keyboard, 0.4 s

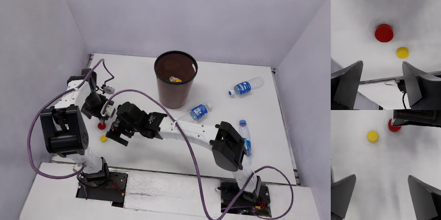R -181 765 350, -74 63 25, 26 -9 96, 86. L -310 810 427, 0 100 7, 93 3 -38, 69. Camera 900, 2 86 51, 100 -2 0

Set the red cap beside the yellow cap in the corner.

L> a1 f1 s1 x1
